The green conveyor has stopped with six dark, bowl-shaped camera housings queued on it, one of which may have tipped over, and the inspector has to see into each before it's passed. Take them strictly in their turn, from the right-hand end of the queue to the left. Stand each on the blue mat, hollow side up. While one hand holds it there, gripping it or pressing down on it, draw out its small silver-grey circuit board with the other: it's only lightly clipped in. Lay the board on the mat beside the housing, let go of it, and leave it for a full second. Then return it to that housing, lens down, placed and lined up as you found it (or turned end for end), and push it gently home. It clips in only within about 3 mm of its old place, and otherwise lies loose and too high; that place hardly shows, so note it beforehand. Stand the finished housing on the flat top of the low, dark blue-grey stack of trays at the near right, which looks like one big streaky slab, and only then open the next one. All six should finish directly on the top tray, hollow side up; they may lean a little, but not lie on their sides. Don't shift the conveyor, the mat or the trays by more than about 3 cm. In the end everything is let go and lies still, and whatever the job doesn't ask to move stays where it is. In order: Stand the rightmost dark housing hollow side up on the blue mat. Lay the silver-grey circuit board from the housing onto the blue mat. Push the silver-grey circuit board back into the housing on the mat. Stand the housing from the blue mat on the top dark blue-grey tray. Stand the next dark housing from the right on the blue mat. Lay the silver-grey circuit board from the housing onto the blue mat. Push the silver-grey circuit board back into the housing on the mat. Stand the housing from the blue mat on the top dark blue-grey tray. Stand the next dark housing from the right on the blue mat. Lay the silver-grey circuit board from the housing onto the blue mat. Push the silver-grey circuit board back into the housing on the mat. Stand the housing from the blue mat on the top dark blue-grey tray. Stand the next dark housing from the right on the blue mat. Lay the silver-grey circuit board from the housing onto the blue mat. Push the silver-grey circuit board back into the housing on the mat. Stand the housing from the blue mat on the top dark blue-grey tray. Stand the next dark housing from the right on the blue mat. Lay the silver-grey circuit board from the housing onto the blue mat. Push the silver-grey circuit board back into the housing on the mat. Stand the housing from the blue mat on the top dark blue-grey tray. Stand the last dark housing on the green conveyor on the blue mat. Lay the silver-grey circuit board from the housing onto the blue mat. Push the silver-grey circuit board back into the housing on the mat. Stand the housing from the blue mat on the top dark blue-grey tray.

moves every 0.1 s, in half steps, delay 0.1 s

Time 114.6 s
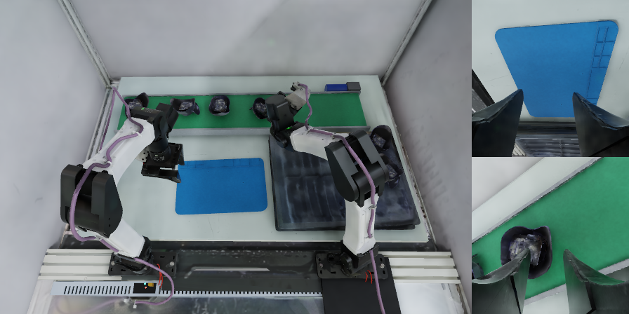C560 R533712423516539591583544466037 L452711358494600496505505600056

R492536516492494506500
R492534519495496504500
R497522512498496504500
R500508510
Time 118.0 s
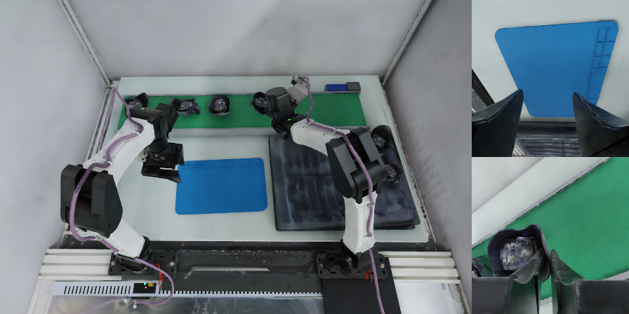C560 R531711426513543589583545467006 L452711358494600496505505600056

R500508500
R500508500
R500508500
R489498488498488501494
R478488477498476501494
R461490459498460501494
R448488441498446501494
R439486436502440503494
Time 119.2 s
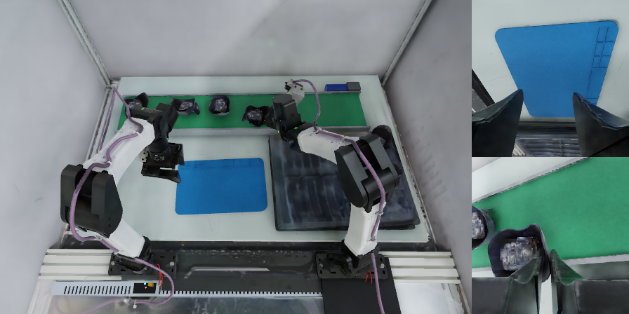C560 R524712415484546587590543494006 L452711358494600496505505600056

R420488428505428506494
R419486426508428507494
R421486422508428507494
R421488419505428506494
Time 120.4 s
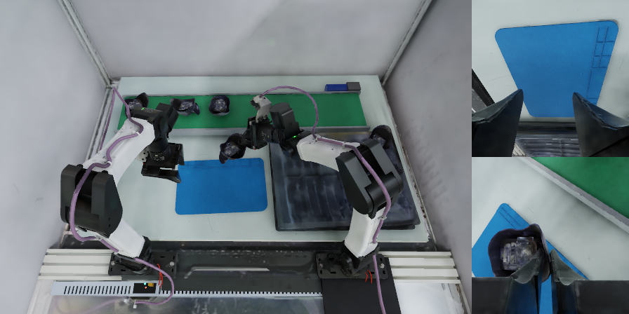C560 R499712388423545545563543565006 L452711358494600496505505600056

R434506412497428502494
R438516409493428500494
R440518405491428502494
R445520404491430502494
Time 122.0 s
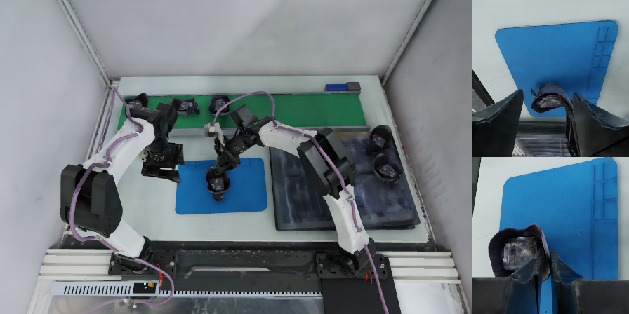C560 R479725365418549471491539592006 L452711358494600496505505600056

R499518468484486505494
R500516470484488505494
R500516470484488505494
R501516472484490505494
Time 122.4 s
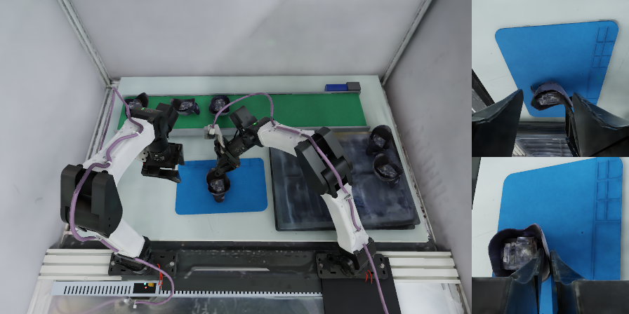C560 R479726365418548469488539591006 L452711358494600496505505600056

R501516472484490505494
R503516470482492503494
R503516470484492502494
R503516470484492502494
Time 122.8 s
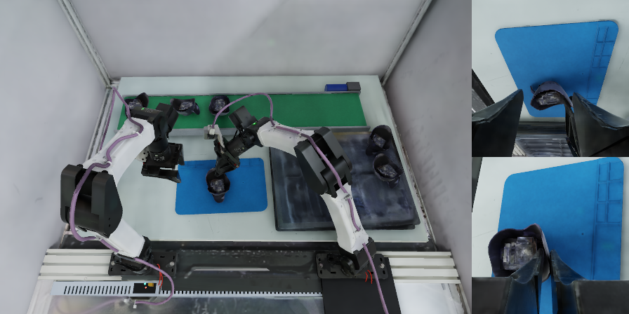C560 R478726365418548468487539591006 L452711358494600496505505600056

R504516472484492502494
R502514473484492502494
R505512476486494501494
R505508484490498497494
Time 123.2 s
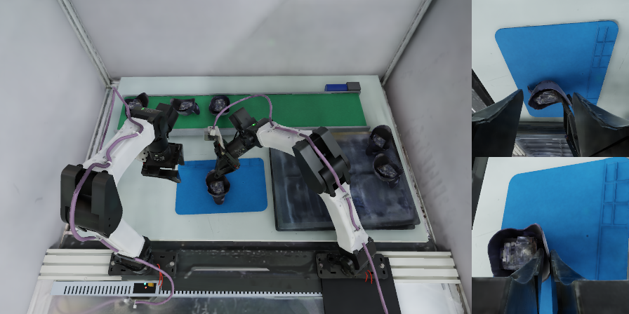C560 R478727363418545464484542589006 L452711358494600496505505600056

R504506489495500496494
R504504492
R504502495
R502502496
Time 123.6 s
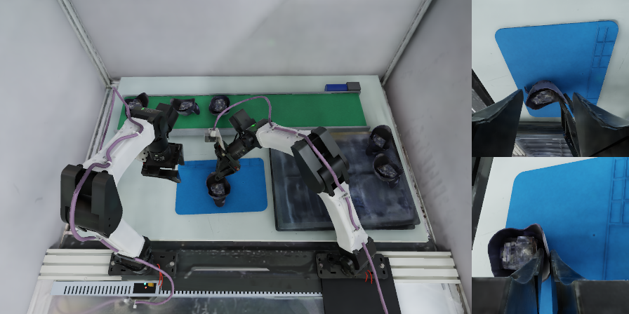C560 R479728361419544462483545588006 L452711358494600496505505600056

hold
hold
hold
R502500499500500500530
R501500502502500499530
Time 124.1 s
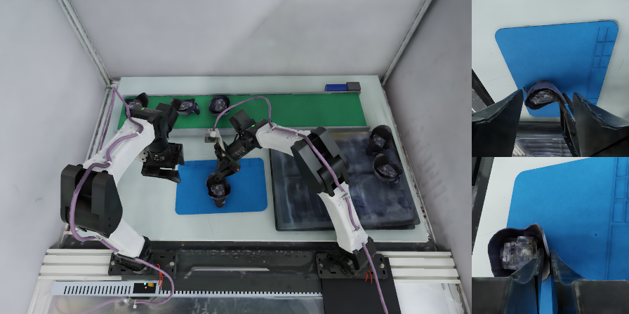C560 R479728361419544461484546587009 L452711358494600496505505600056

R500498503503500500526
R498494504
R498492504
R498492504
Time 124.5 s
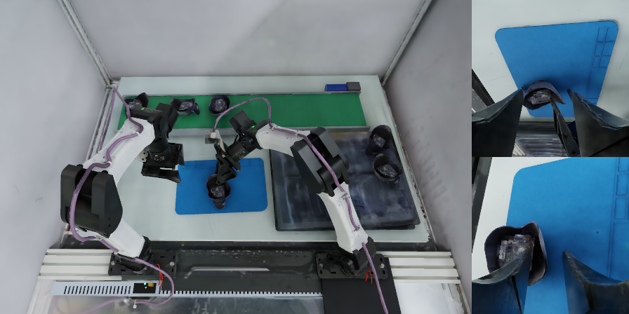C560 R479729361419545462484546587035 L452711358494600496505505600056

R498492504
R508472517
R516450528
R519440536508516501500
R518436537514532502500
R520438530518548501500
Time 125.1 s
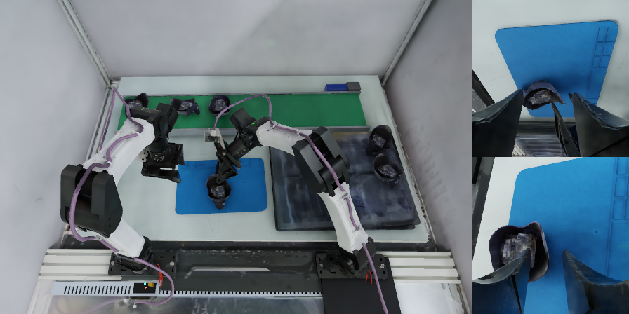C560 R481726361419546464487545588035 L452711358494600496505505600056

R513434530522556503500
R499436528528560507540 L513502500502516499495
R491444524528562507540 L526502501500532497495
R487458512528564507538 L537504502500546497500
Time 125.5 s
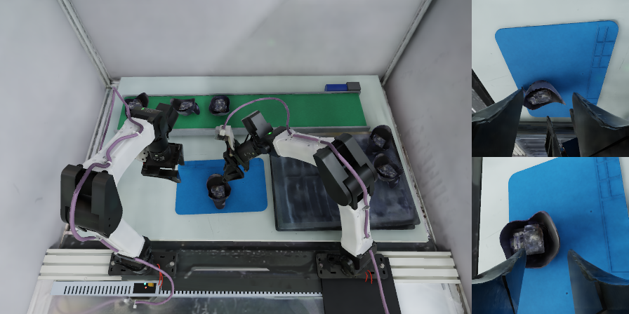C560 R486721361415551486507538592060 L453711358494600496506505600054

R482460506528564507511 L546506505502558496500
R483462508527566509507 L550502513506562495500
R484460512528568511500 L549498515508564494500
R486460515530570513500 L549496515508564494500
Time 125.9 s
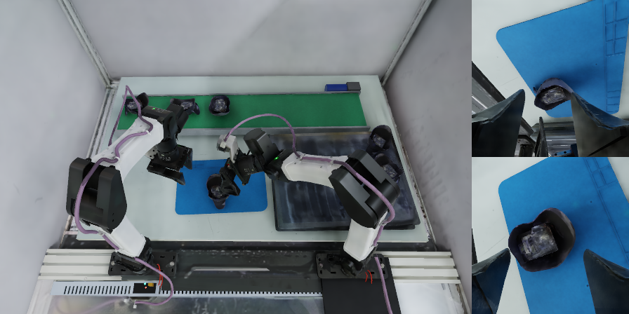C560 R486720354417554511530527592083 L458713357493600495529507595052

R488462514530572513500 L549498515508564494500
R490460513530572513500 L550498513508564494500
R492460513531574514500 L550500513508564494500
R498458514529576515500 L551500514507566492500
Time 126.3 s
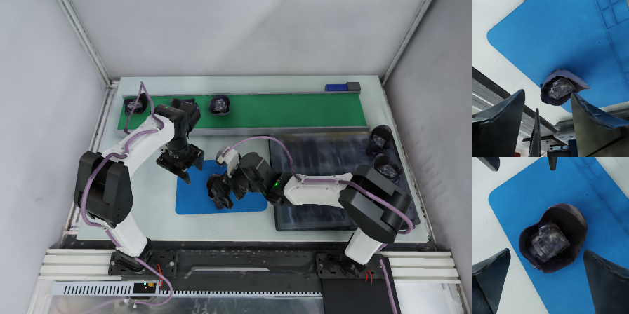C560 R484721348425552540554513583083 L465714357494600497558506581052

R502460513529576515500 L551500514507566492500
R507460512529578515500 L551502514507566492500
R508460511530578517500 L551502511507566492500
R510466507529578518500 L550504510507566492500
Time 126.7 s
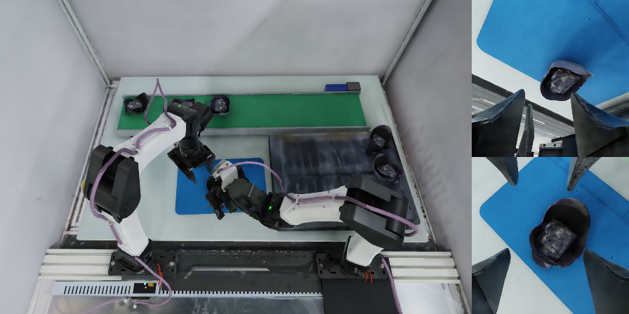C560 R483719344437547562571503570083 L471715357495600498577505564052

R514476505528578517500 L550504510507566492500
R512482503526578515500 L548510507508564491500
R506476505528576517500 L544512505508562491500
R506470511522562516500 L535508506508548491500
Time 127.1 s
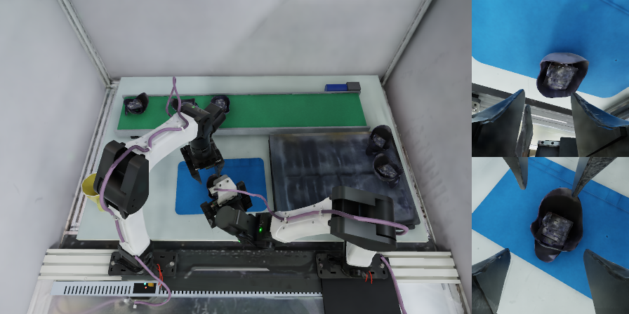C560 R484720340456538581587496549083 L476717356497600498592504540052

R512480523518550514500 L526510505507536492500
R517490530516540511500 L520512503506526495500
R510496530513534510500 L518514501506520495500
R503500528512530509500 L515518496505518496500
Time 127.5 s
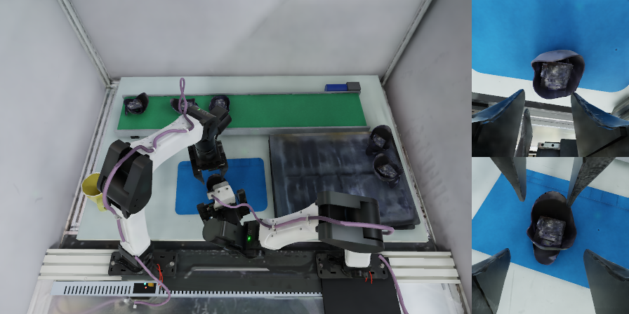C560 R484719340471531591594495532083 L479718355499600500597501526052

R498496527510526510500 L512520493503516498500
R496496525510526510500 L512520493505516496500
R498492521510522510500 L513514498505514496500
R499490518509518508500 L513510500504512495500
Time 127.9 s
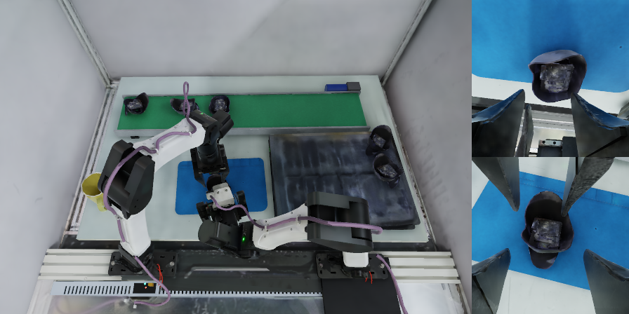C560 R484721342477528593596494526083 L479721353499600500598501521052

R500488517509516508500 L512502506504508495500
R500486517507514510500 L511502504504508495500
R499486516506514508500 L509502506505506496500
R498486514506512508500 L509502506505506496500
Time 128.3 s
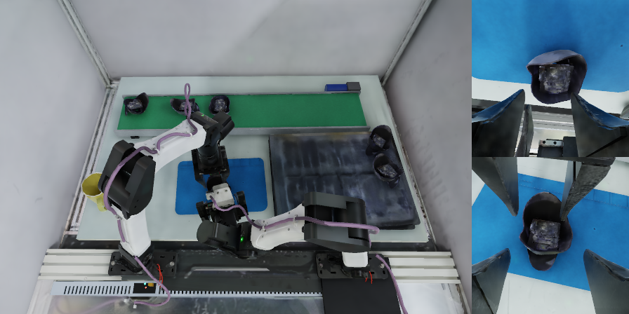C560 R485721342479527594597495523084 L480722353500600500598500519052

R497488512506510508500 L508502504503506498500
R500494507504508505500 L506500501
R501498504
R498496504
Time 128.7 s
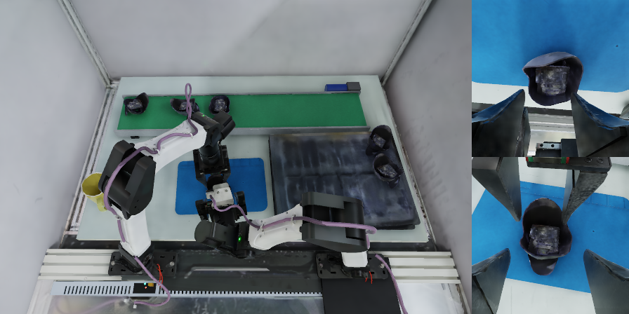C560 R484720343482524595598497519084 L481722354501600502599499516052

hold
hold
hold
hold
R500512507498502501500
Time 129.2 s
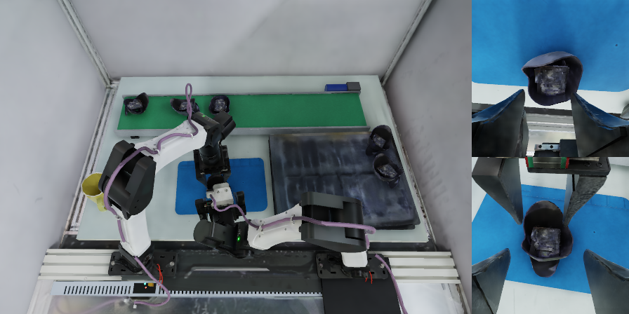C560 R484720344483524596598498518084 L481722354501600502599499516052

R501522514498504507500
R498530521497506510500
R495532524498508514500
R490530523496508518500
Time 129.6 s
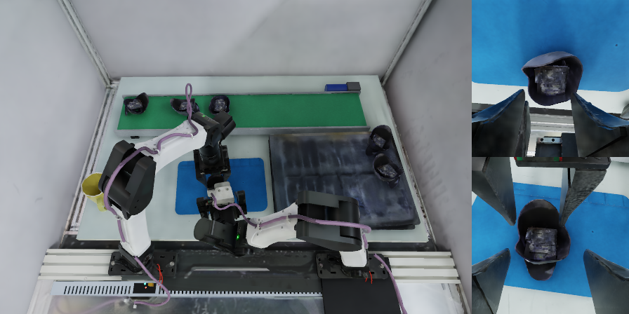C560 R485723346486524596599498515084 L481722354501600502599499516052

R485526524496506521500
R482522526497504520500
R480520523498500517500
R479516516500498513500
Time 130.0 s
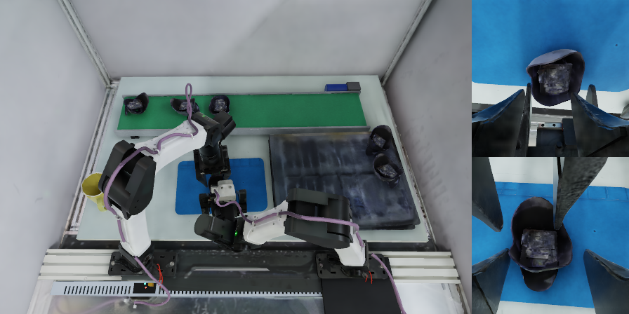C560 R486728350490525596599502510084 L481722354501600502599499516052

R478514511498496511500
R477510510499494508500
R478510511498494507500
R480510513496492505500
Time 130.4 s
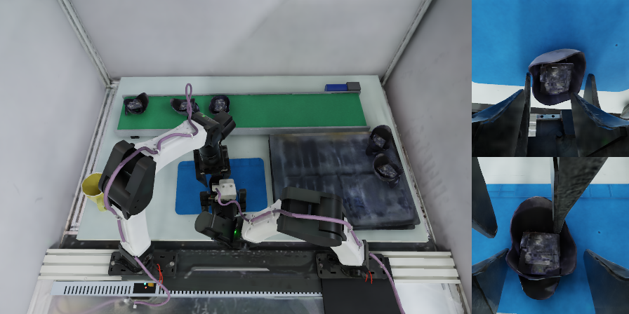C560 R485730352491524597600505508084 L481722354501600502599499516052

R480508507498492504500
R482504503498492504500
R483502498498492504500
R483502498497492502500
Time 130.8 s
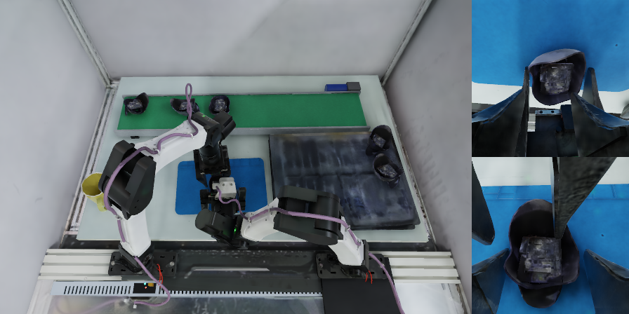C560 R484731354491524597599507508084 L481722354501600502599499516052

R485502496498492501500
R485502496498492501500
R488502497498492501478
R490502497498494501478
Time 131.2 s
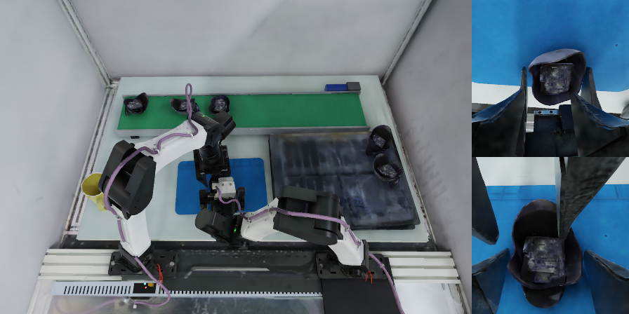C560 R483731354489524596599507510081 L481722354501600502599499516052

R495502496498496501484
R499502498499498498488
R502502499499500498488
R502502499499500498488
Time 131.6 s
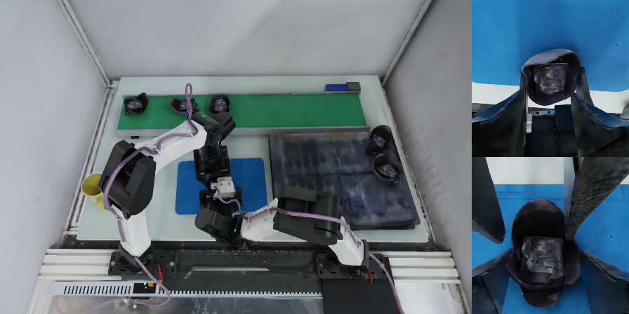C560 R482731354487524596599508512075 L481722354501600502599499516052

R504508499502498489490
R504514499505496476490
R504514499503496478490
R504512499503498480490
